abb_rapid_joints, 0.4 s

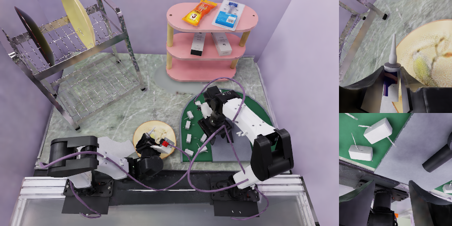R joints 21 87 65 -69 -1 -11, 203 -227 101, -3 1 -100, 55 -84 -2, 56. L joints -80 93 24 39 -72 13, 206 73 86, 98 -11 -16, -19 -74 -65, 26. Camera -175 -9 962, 50 -1 -87, 2 -100 3
T_ROB_R: MoveAbsJ [21.5,87.1,64.5,-68.7,-1.0,-11.5], vmax, fine, tool0;
T_ROB_R: g_MoveTo 55.8;
T_ROB_L: MoveAbsJ [-80.1,93.4,24.3,39.0,-71.6,12.9], vmax, fine, tool0;
T_ROB_L: g_MoveTo 26.2;

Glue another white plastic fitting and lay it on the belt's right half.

T_ROB_R: MoveAbsJ [33.7,89.3,63.0,-64.6,-0.3,9.5], vmax, fine, tool0;
T_ROB_R: g_MoveTo 56.2;
T_ROB_L: g_MoveTo 0.0;
